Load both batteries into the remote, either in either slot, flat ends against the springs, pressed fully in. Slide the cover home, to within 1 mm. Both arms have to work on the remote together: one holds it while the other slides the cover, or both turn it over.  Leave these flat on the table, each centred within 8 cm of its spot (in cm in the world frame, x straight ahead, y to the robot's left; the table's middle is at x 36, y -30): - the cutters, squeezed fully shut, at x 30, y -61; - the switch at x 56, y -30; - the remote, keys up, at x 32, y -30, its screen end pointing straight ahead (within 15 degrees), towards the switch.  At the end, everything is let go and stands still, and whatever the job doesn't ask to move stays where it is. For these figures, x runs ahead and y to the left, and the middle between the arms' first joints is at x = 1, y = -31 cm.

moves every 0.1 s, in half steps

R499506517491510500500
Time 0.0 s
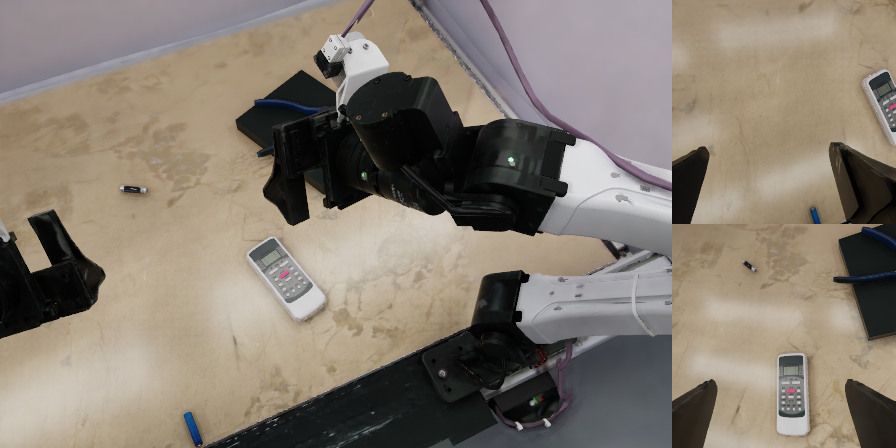C559 R487627346433545560574529561094 L419639319498566575596480520095

R497514531484522502500
R494524557470538504500
R490524570459550508500
R487518582455558513500
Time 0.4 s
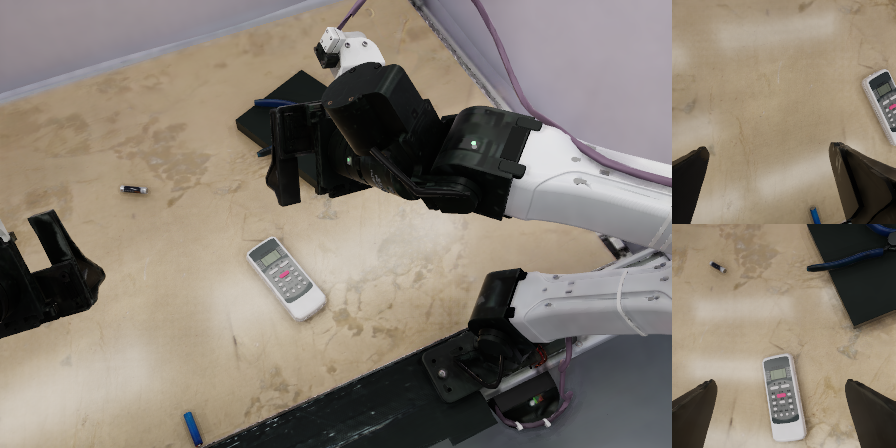C559 R488634354447556564585532542094 L419639319498566575596480520095

R485506583455562517500
R484500580455562522500
R484500580455564522500
R485508579454566519500
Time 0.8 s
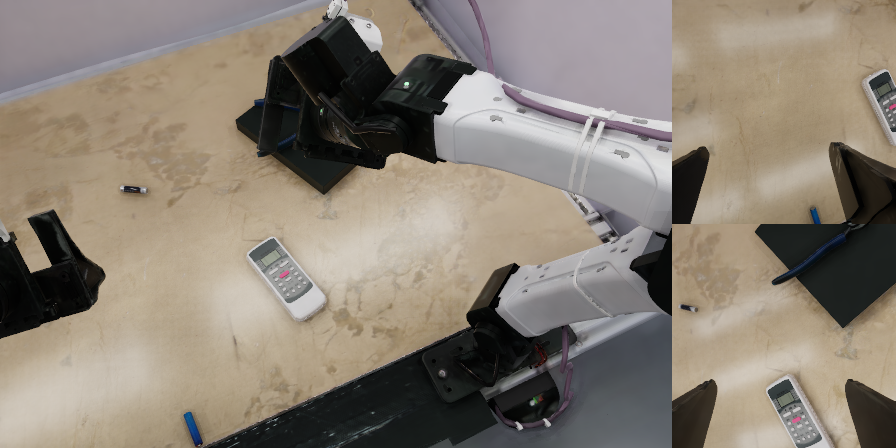C559 R486639367465569564591540506094 L419639319498566575596480520095

R487516578453566516500
R488520576453566516500
R490520577451566515500
R492522576452568514500
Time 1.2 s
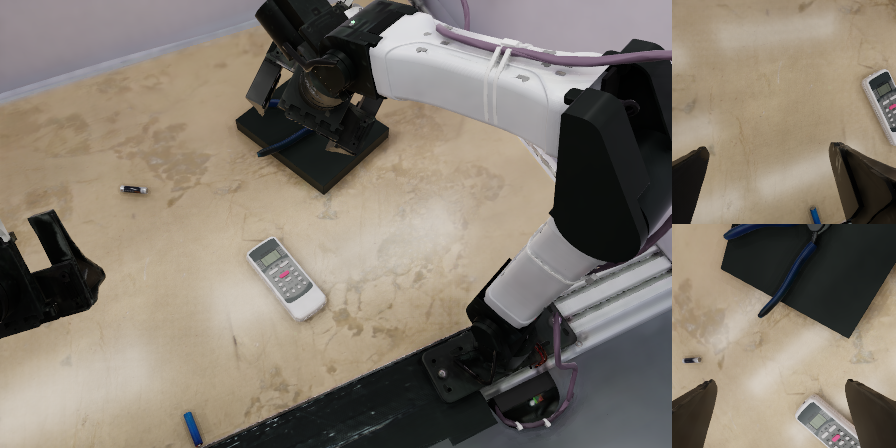C559 R483644380481582555586541468094 L419639319498566575596480520095

R491522573452568514500
R493526569451568511500
R497530566449568510500
R499532565448568508500
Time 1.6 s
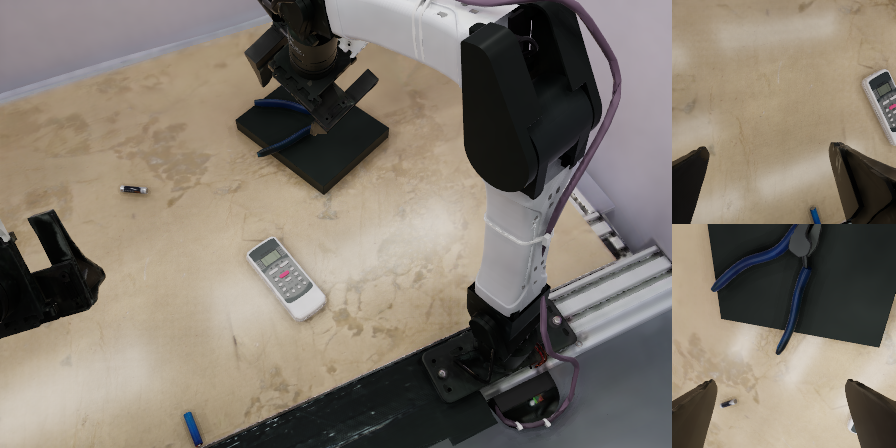C559 R480649393493591540569533436094 L419639319498566575596480520095

R502534560447568507500
R502536554445568506500
R504538550445568506500
R505536537447562505500
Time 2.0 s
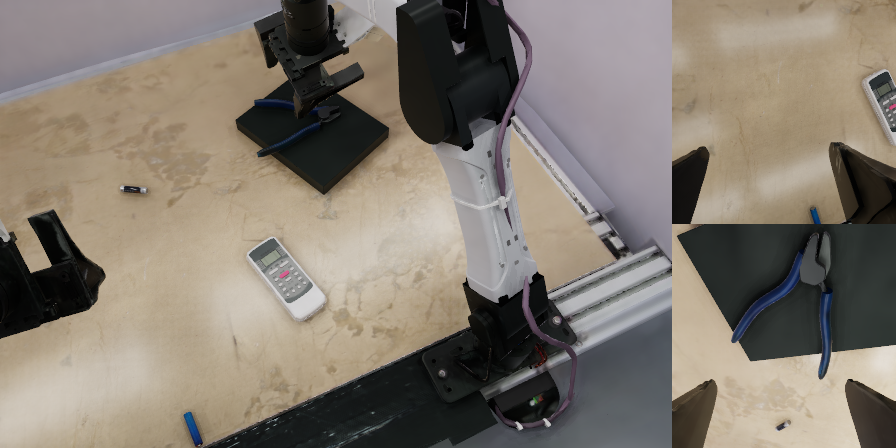C559 R478655407498598521544520412094 L419639319498566575596480520095

R511536525451556502500
R514526504458544501500
R514518489463536499500
R514506478473524497500
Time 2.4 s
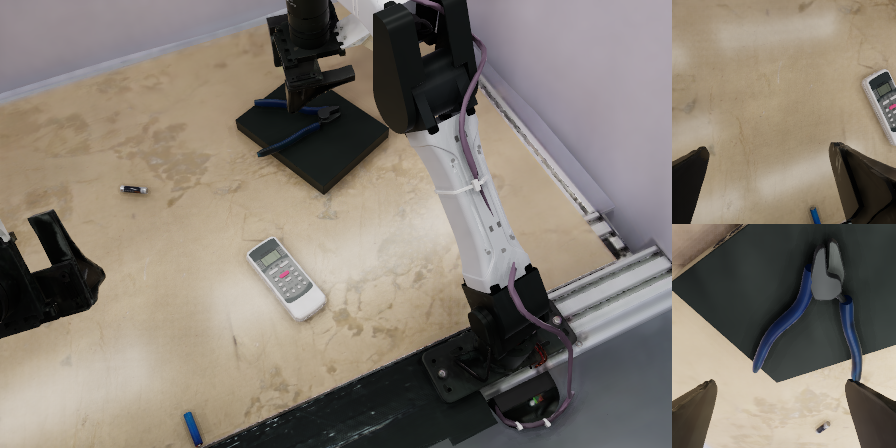C559 R477661413498600505526506403094 L419639319498566575596480520095

R512498477482516496500
R513494480486510496500
R511494485490508498500
R510494487492508499500
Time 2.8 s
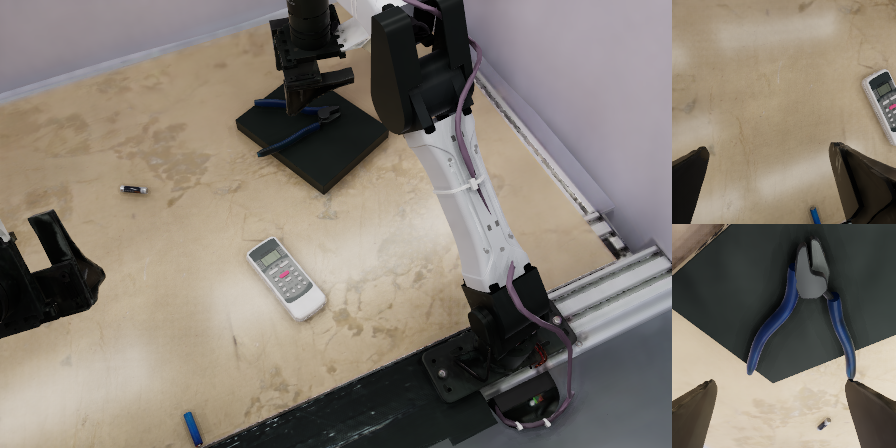C559 R477661411498600501522502403094 L419639319498566575596480520095

R511494490493506497500
R510496492495506498500
R509496495
R505500498
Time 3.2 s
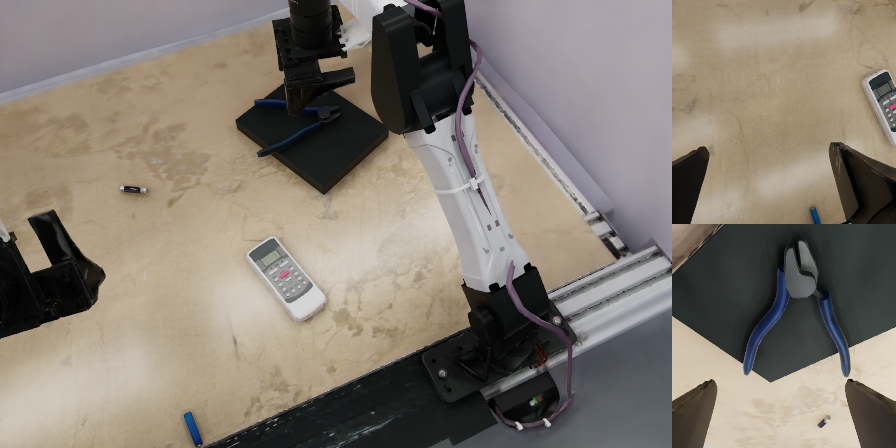C559 R478660410499600499520499402094 L419639319498566575596480520095

hold
hold
hold
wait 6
R503524493
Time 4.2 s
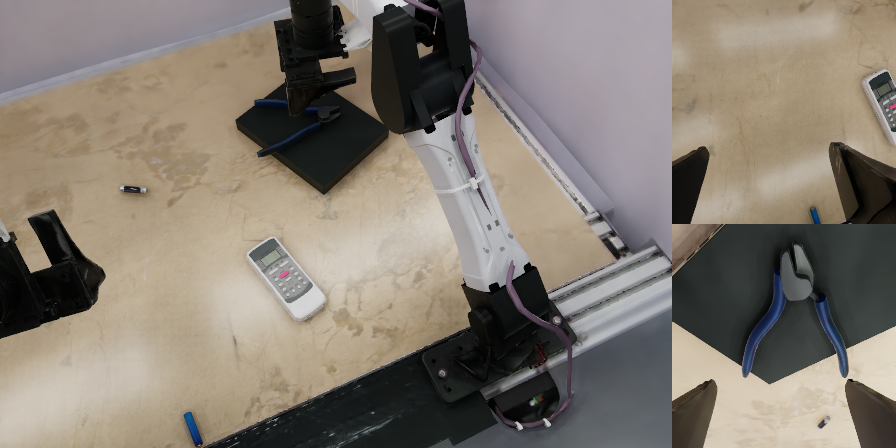C559 R479661410500600498519498402094 L419639319498566575596480520095

R509544484
R511548481
R504524491508500506500
R494494508519500511500
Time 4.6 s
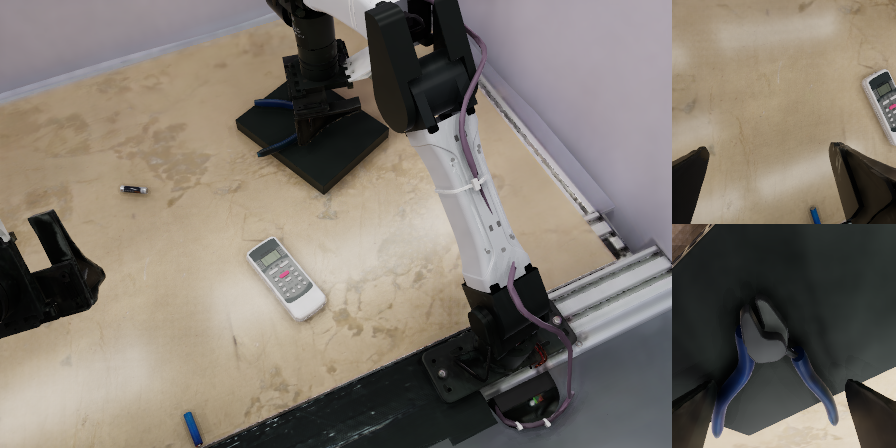C559 R481674405504600491519491402094 L419639319498566575596480520095

R496484509519500511500
R496486509516500509500
R496490509512500508500
R497494507510500507500
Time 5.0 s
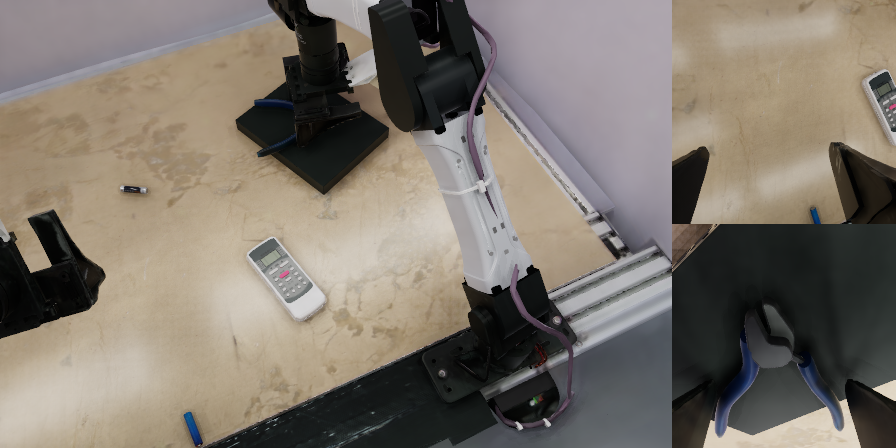C559 R481674406501600496519496402094 L419639319498566575596480520095

R499494502509500504500
R502498501507500503500
R503504499
R503510499
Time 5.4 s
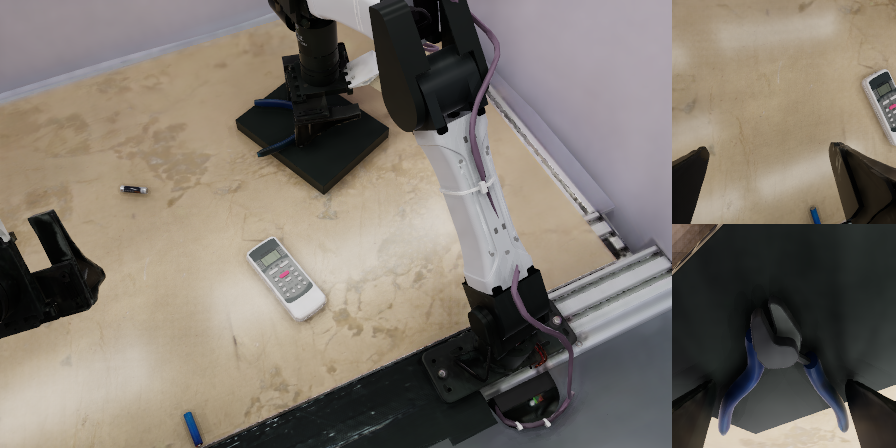C559 R480675407499600498519498402094 L419639319498566575596480520095

R503508497
R506508496
R507506494
R508506493
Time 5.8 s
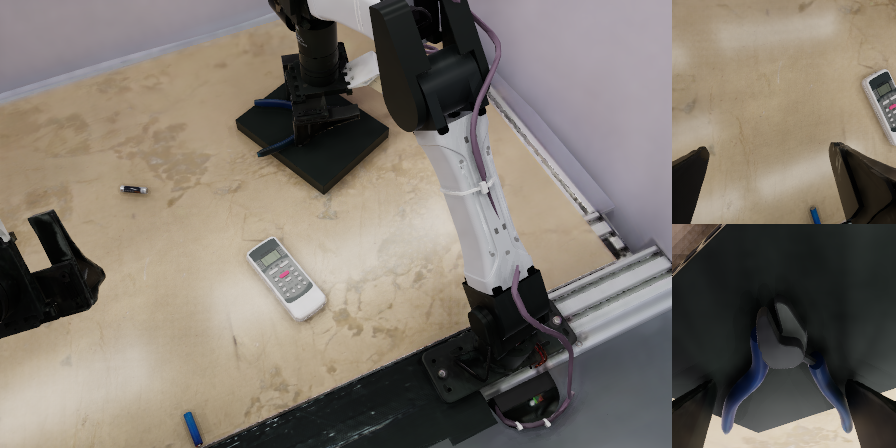C559 R480675407498600499519500402094 L419639319498566575596480520095

R509506491
R509506491
R509506491
R509506491
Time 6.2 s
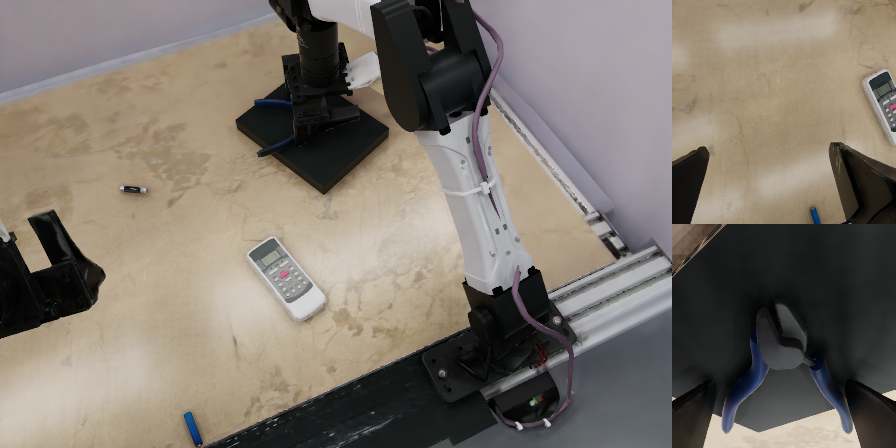C559 R480675407497600500519501402094 L419639319498566575596480520095

R508506493
R509502491
R509498491
R509498491497500497460
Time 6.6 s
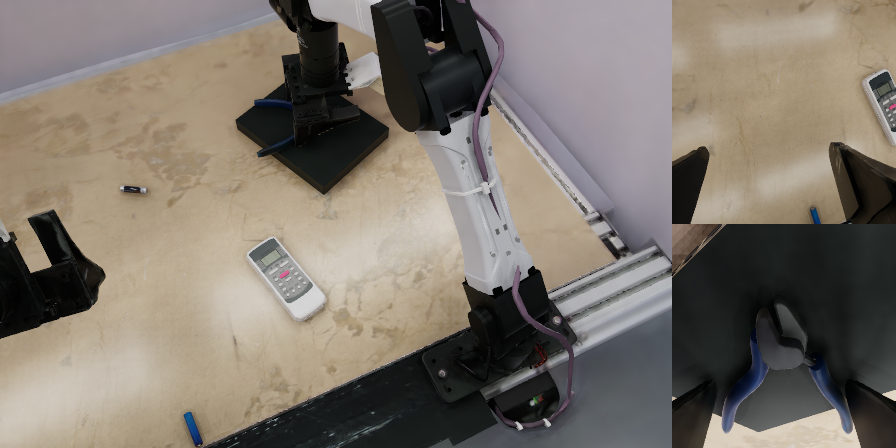C559 R480675407497600500519501402089 L419639319498566575596480520095

R509498491497500497460
R507496494497500497460
R507498494497500497460
R507496494497500497460
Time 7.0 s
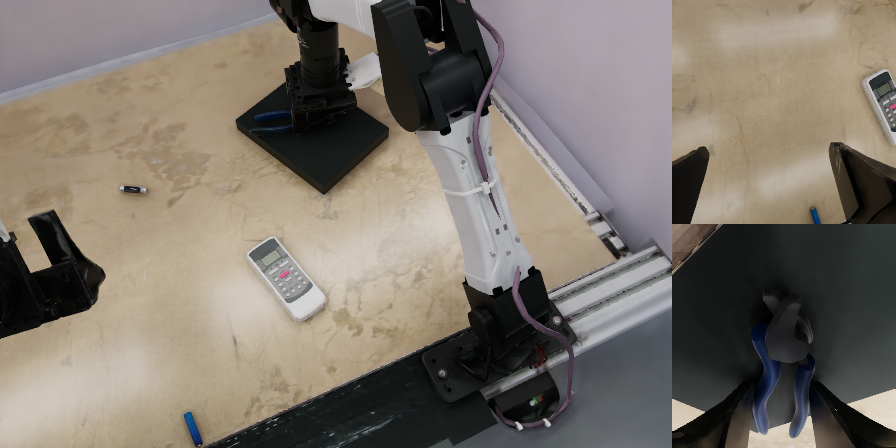C559 R480675407498600500518500402040 L419639319498566575596480520095

R507496494499500497462
R506496496499500497462
R506498496499500497462
R506498496
R506498496
R506498496
R506498496
R506498496
R506498496
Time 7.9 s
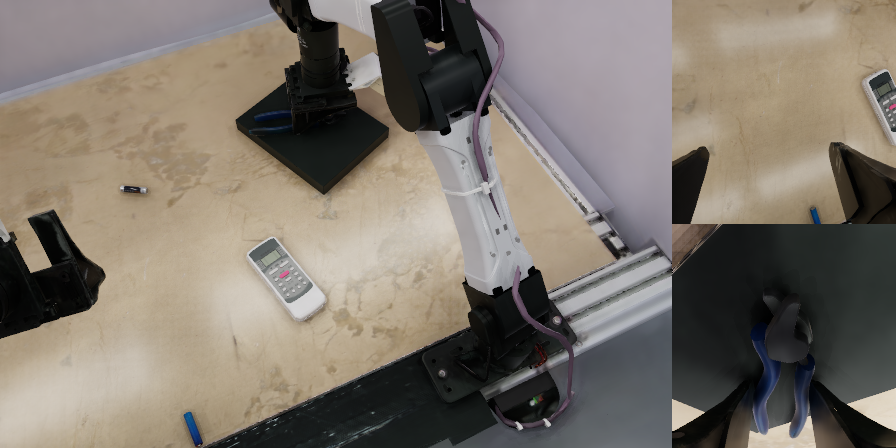C559 R480675407498600500518500402040 L419639319498566575596480520095

R504498495
R503498497
hold
hold
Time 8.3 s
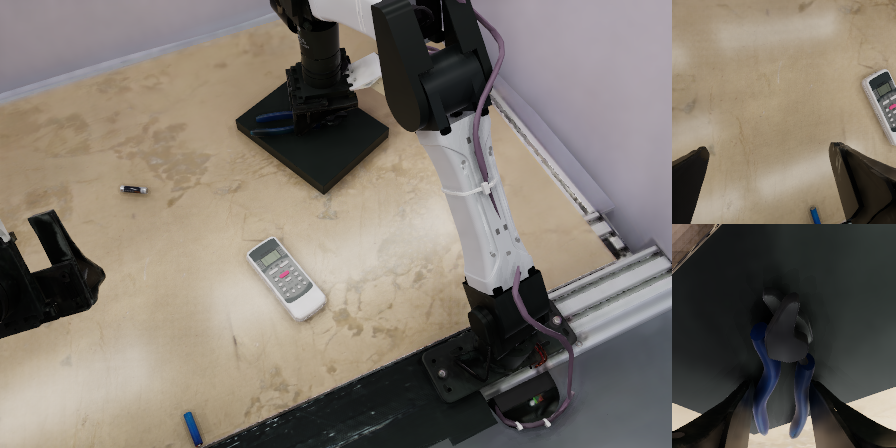C559 R481675406499600499518499402040 L419639319498566575596480520095

hold
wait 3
R506470496
R513442490
R548420467502476501490
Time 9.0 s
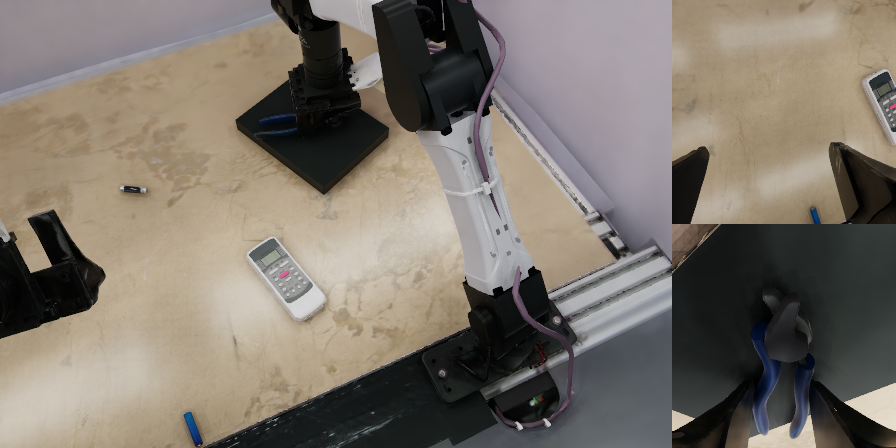C559 R483674404502600496519496402040 L419639319498566575596480520095

R576400448504454506490
R603410432507432510490
R615430424508422510490
R613478424508414510490
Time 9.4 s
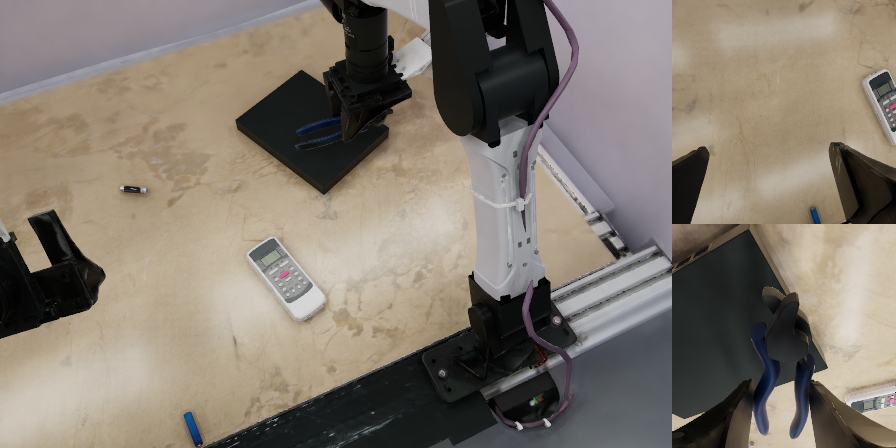C559 R502663390504600493541492409040 L419639319498566575596480520095

R604514430510408513490
R580542455511414514490
R559552476515422515490
R525548507519436517490
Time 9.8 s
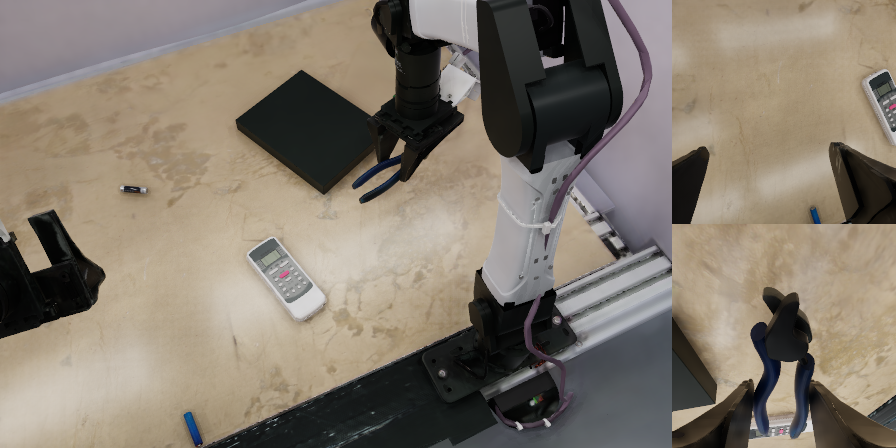C559 R519669375505599489570489429040 L419639319498566575596480520095

R505546524521448516490
R487544538522464514490
R481548542520476513490
R480544539517486512490
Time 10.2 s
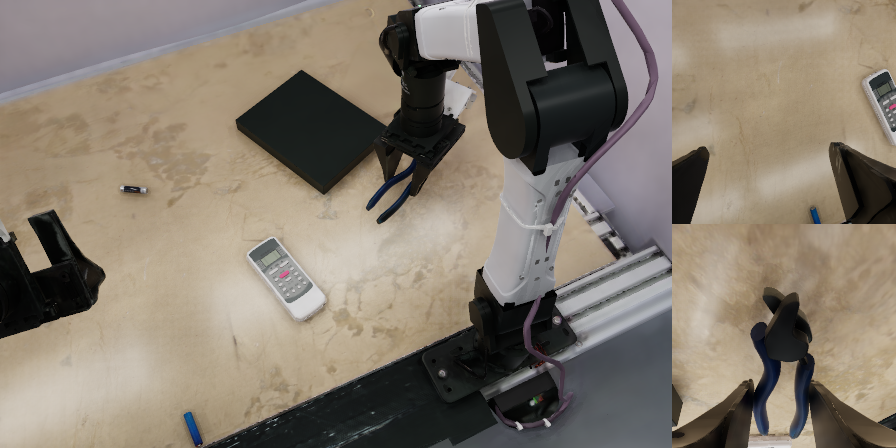C559 R521675375503600492581493441040 L419639319498566575596480520095

R478544539515492511490
R480544535511494509490
R482548531509494509490
R482536529509496509490
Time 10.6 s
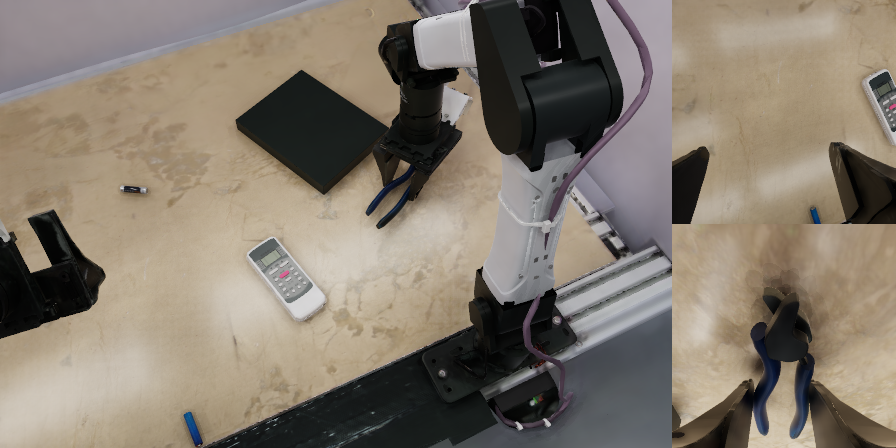C559 R521680376503600494581495442040 L419639319498566575596480520095

R481526529509496509490
R481516529509496509490
R481514529507496508490
R481514527507496510490
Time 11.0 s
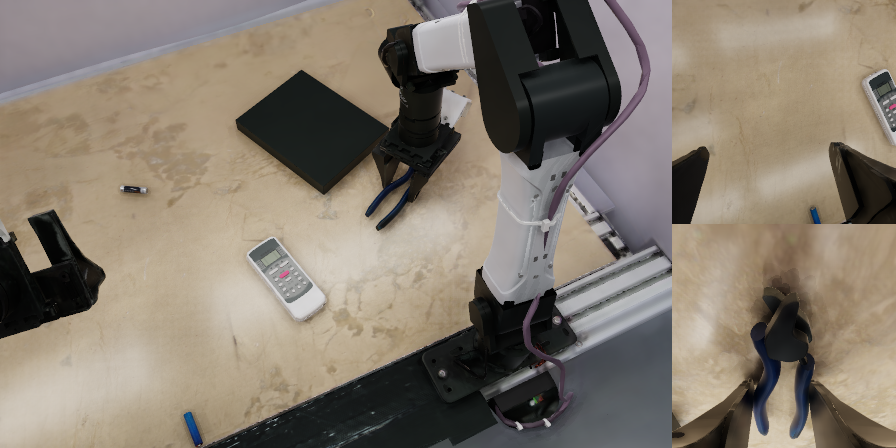C559 R521681376502600495582495442040 L419639319498566575596480520095

R482514525507496510490
R483510523506496507490
R485508519504498506490
R486508518504500506490
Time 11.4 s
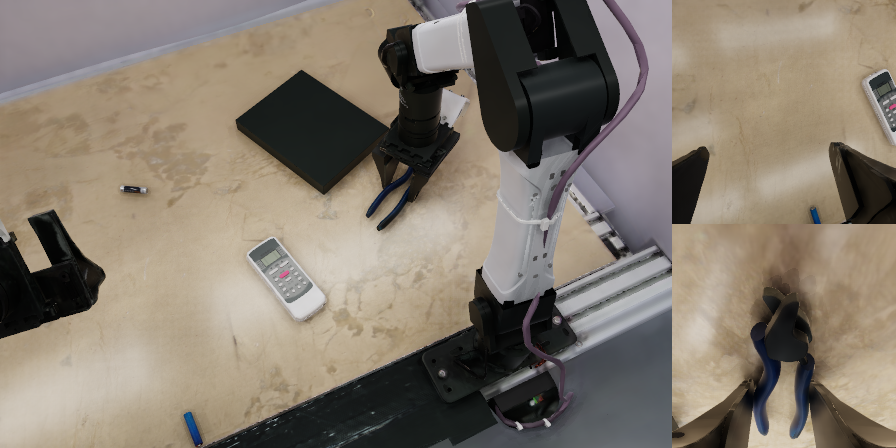C559 R521681376502600496583496444040 L419639319498566575596480520095

R486508518504500506490
R486508518504500506490
R486508518504500506490
R486504518504502506490
R487498518504502506490
R487498518504502506522
R487498518504502506522
R487498518505502504521
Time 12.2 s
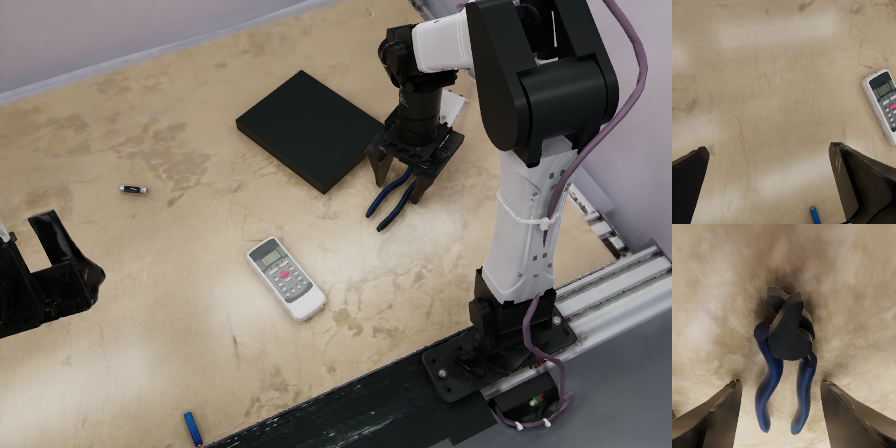C559 R520681377501600496583497444058 L419639319498566575596480520095

R488500517505502504500
R492498514
R493498510
R495498506
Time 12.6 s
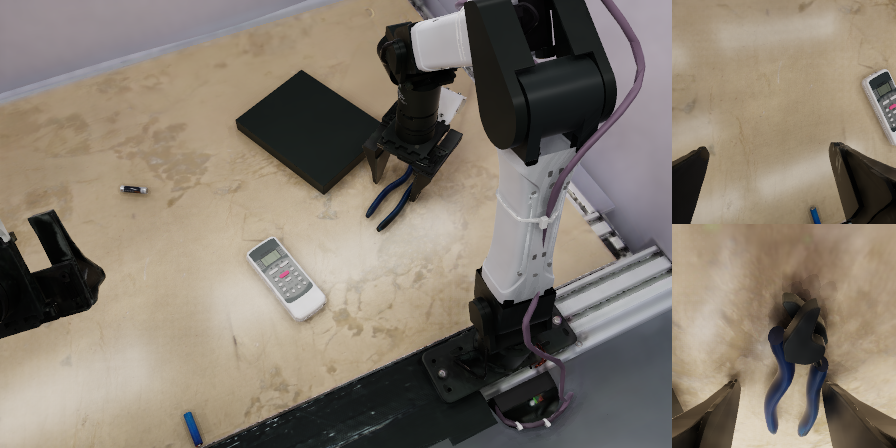C559 R519682378499600497583499444060 L419639319498566575596480520095

R495474502
R495448498
R485416493498494514500
R481390485493488530500
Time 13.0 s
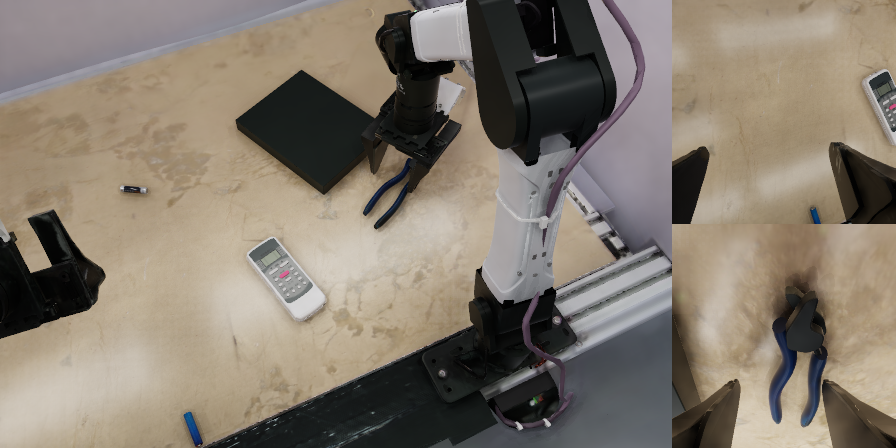C559 R518677381497600498583502444060 L419639319498566575596480520095

R473380472488480547500 L529510504492494499500
R469378462484472561500 L559520511486490498500
R463388451480466568500 L601534519472482498500
R453396439478460573500 L623534529467470496500
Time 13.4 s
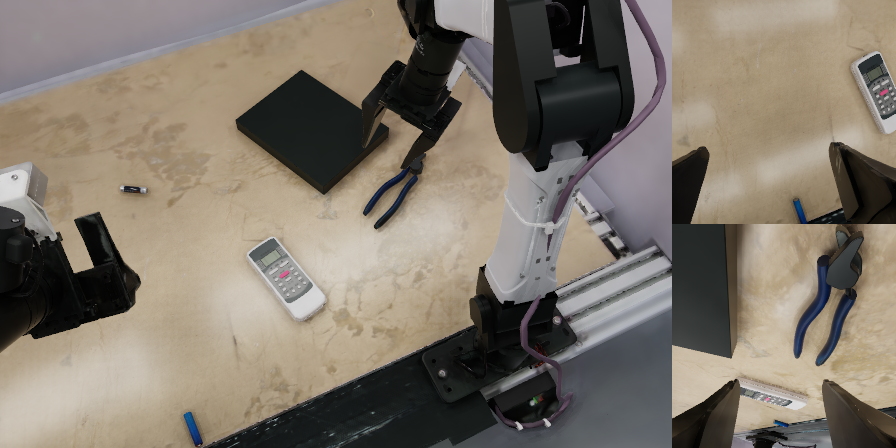C559 R514662381472596492584521450060 L431644320499573568596482520095

R441396436479458576509 L629536534464460497493
R434398437479458581509 L628540531464452497493
R430406436477460582512 L624536527467450496492
R428414435475462581506 L624538527466450498500
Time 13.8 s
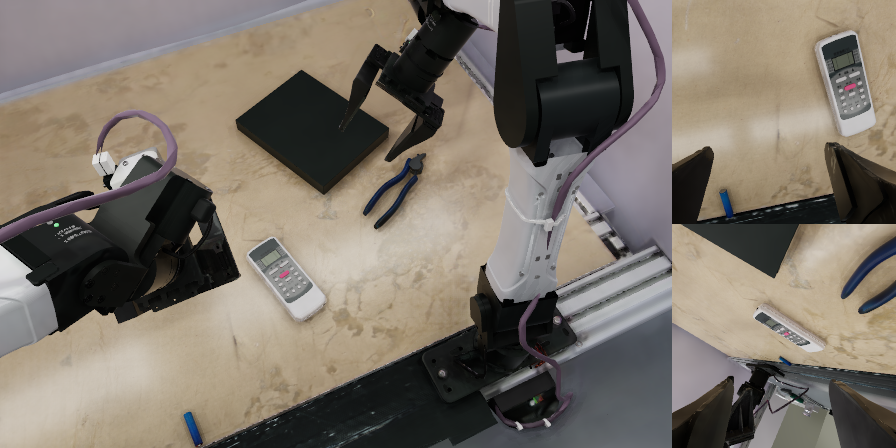C559 R505650376444580478580546463071 L455652326492586550593488536087

R425420433474464583510 L624548521463452499495
R418418435476464583506 L622556515461454500500
R420430440480468579506 L605556505461460500500
R424440444481472572500 L589552496462466501500
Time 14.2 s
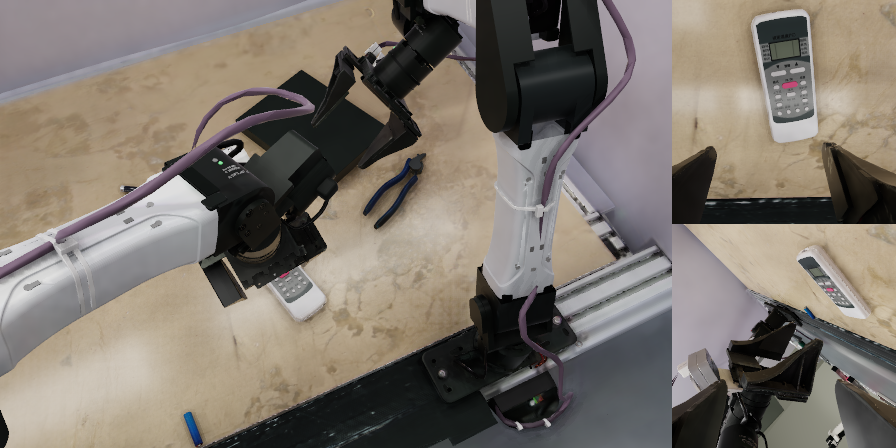C559 R495644369427555460567567469080 L477662332486593533585494553084

R445458456485480559500 L554544487466472502500
R464470468488486547500 L532534483472478503500
R480474480492494533500 L508520477480484504500
R487474485494498524500 L496506479487490505500
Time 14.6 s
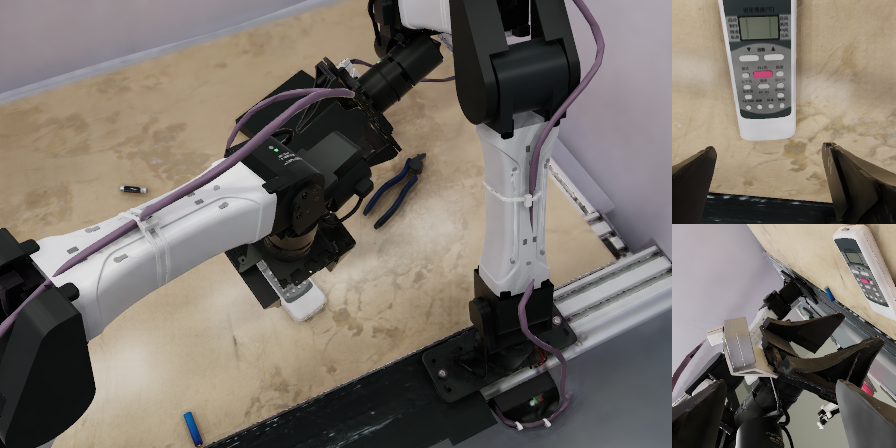C559 R490644366422539452557577470080 L484668332485596522579499561084

R492470490496500518500 L492498483491494505500
R492472488494500513500 L494494489494496504500
R494474489493500510500 L496494489496498505500
R494476489493500510500 L495496491
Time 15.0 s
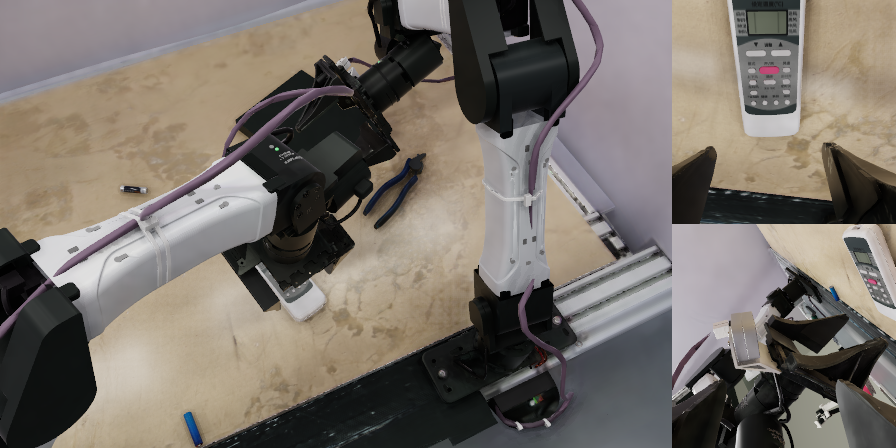C559 R490643365420536452554579471080 L484668331484597520578500562084

R495478491494500508500 L495498491
R496484494496500505500 L494502493
R497492497 L495504496
hold
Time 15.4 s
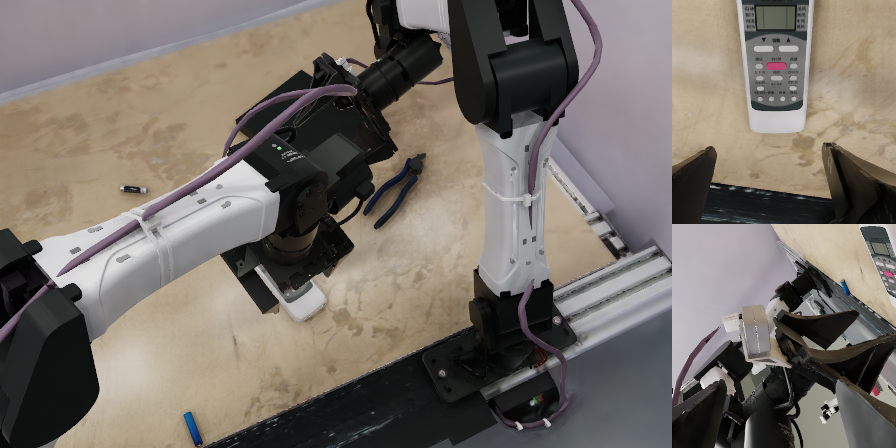C559 R489640365419533451551580469080 L483668330483597518578502562084

hold
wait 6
L502520505
L501538507
L501552507
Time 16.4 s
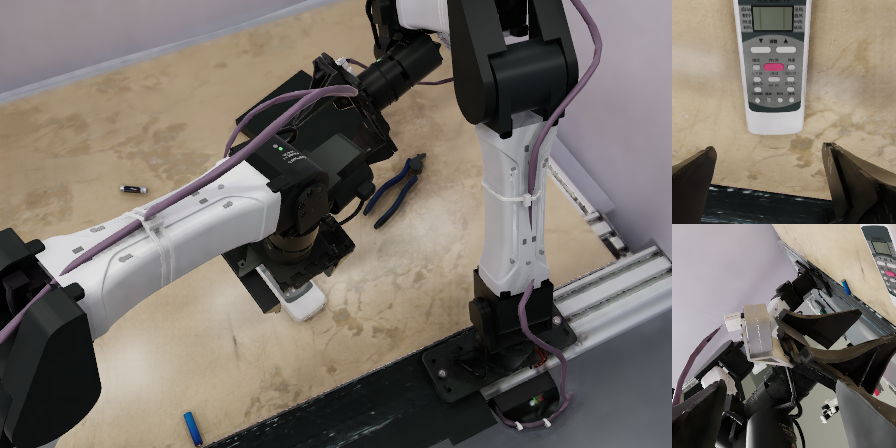C559 R489640364419532451551580469080 L484669331483597519578501562084

L498550504
L493552501499500502500
L492546503
L490542502
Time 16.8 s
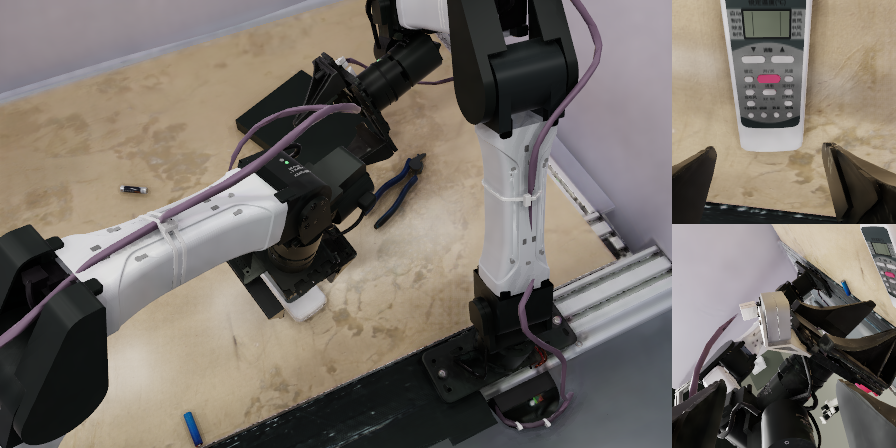C559 R489640365419532451551580469080 L484674331483597519578501562084

L492536503
L492536503
L488538501
L485540500
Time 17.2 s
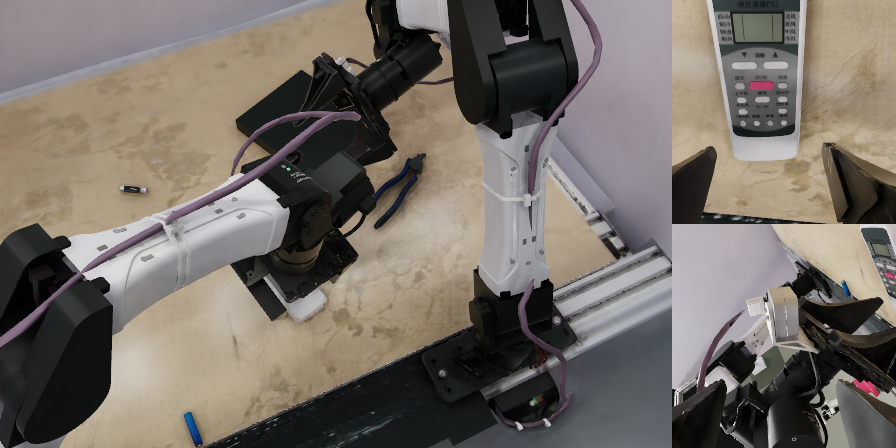C559 R489640365419533451551580469080 L485677332484597520578500562084

L485538500
L484532502
L483526499
L483522499
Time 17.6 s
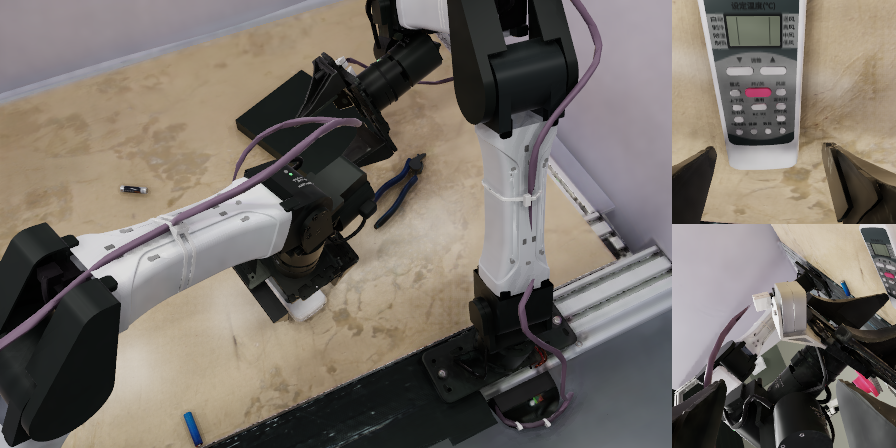C559 R489640365419533451551580469080 L485679332485597520578500562084

L481520498
L481518498
L481518498
L483516499
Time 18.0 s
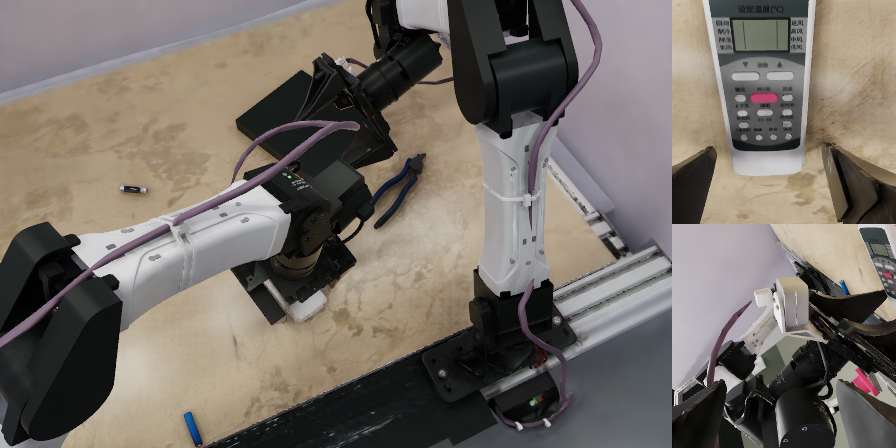C559 R489641365419533451551580469080 L484680331484597519578501563084

L488510501
L495504502
hold
hold
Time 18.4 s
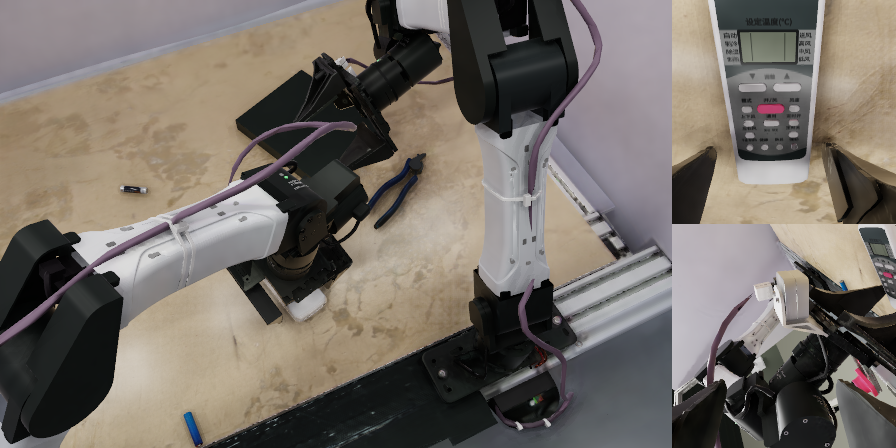C559 R489641365419533451551580469080 L483681332483597519578502562084

hold
L501500498500500500460
L501500498498500499460
L501500498500500500470
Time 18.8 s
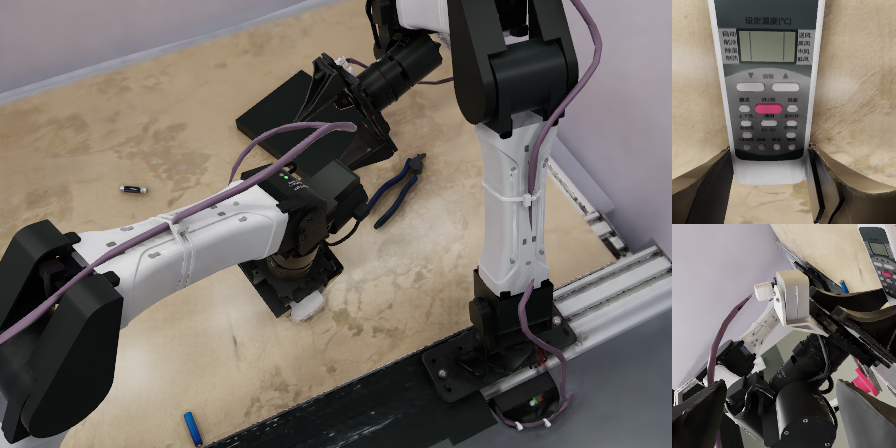C559 R489641365419533451551580469080 L483681332483597519578502562055

L501500498498500499489
L501500498498500499489
L501500498498500499489
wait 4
L496474498502502501490
L490448498503504503490
L481436498515520515490
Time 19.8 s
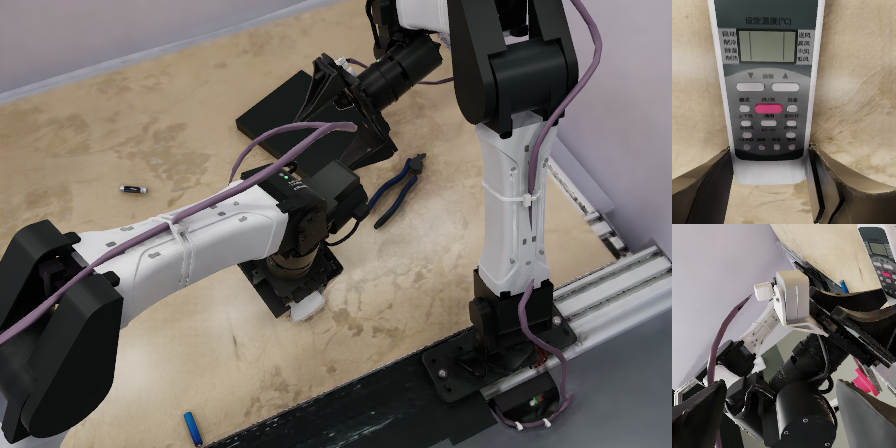C559 R489641365419533451551580469080 L482681331482597518579503561055

L475422497526534529490
L472412503540548538490
L470404504549556542490
L463406503552558545490
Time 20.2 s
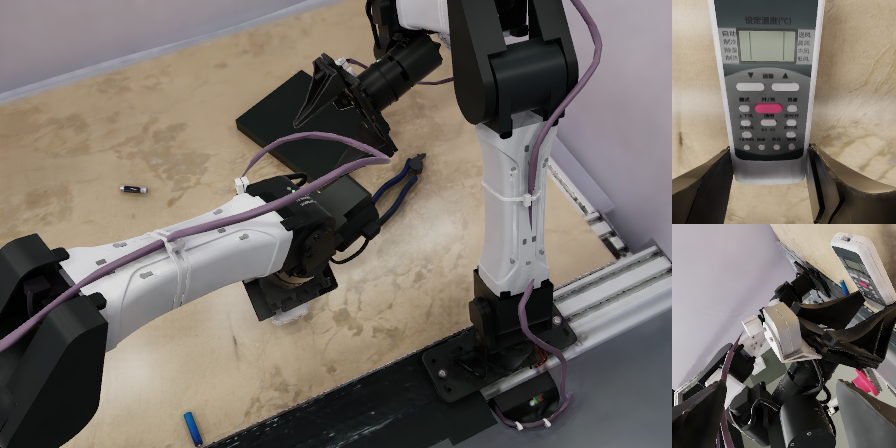C559 R489641365419533451551580469080 L477676328471590532589513544055

L459412514555558544490
L459416523557556543490
L462418527559556544490
L465416528562558543490
